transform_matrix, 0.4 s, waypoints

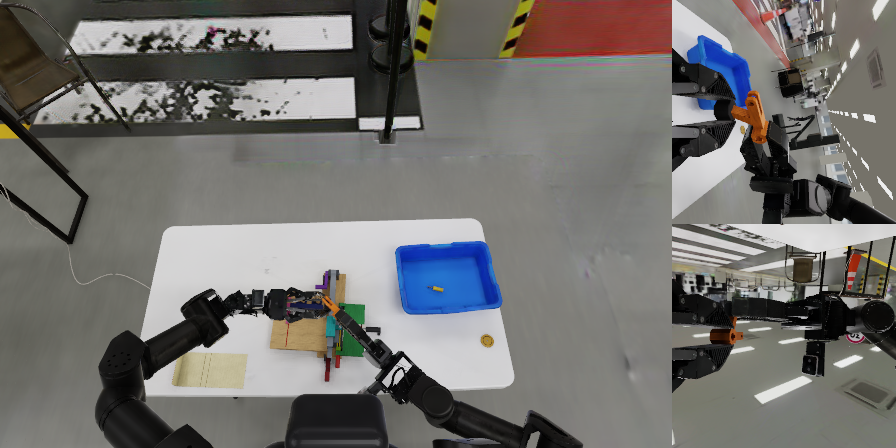R 371 -15 284, 66 71 25, -22 -13 97, 18. L 409 24 256, 3 -99 -12, -98 0 -21, 24. Camera 55 -30 1339, 49 2 -87, 1 -100 -2
right matrix: -0.718 -0.216 0.662 0.371 0.694 -0.135 0.708 -0.015 -0.063 0.967 0.246 0.284; gripper: 0.018
left matrix: -0.207 -0.978 0.030 0.409 -0.123 -0.005 -0.992 0.024 0.971 -0.209 -0.119 0.256; gripper: 0.024

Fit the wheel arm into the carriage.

right matrix: -0.718 -0.215 0.662 0.372 0.693 -0.135 0.708 -0.015 -0.062 0.967 0.246 0.282; gripper: 0.033
left matrix: -0.207 -0.978 0.030 0.408 -0.123 -0.005 -0.992 0.025 0.971 -0.209 -0.119 0.256; gripper: 0.000
